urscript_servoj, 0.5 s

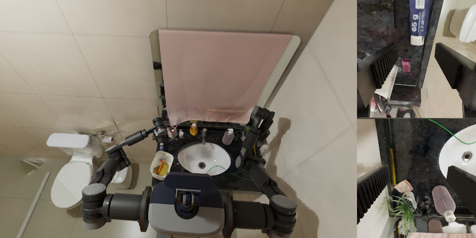R joints -44 93 103 -102 157 -147 -27, 452 -425 233, -3 -2 -100, -2 100 -2, 75. L joints -135 -83 152 -90 -36 103 109, 545 197 82, 13 1 -99, -12 99 0, 52. Camera -152 24 1383, 57 3 -82, 6 -100 0
servoj([-0.7635, 1.6299, 1.7900, -1.7838, 2.7332, -2.5611, -0.4756]) # right
rq_move(1) # right
servoj([-2.3598, -1.4570, 2.6515, -1.5718, -0.6352, 1.7975, 1.9092]) # left
rq_move(79) # left

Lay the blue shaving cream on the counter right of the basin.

servoj([-2.2647, -1.5140, 2.6280, -1.4857, -0.5216, 1.7292, 2.0590]) # left
rq_move(74) # left
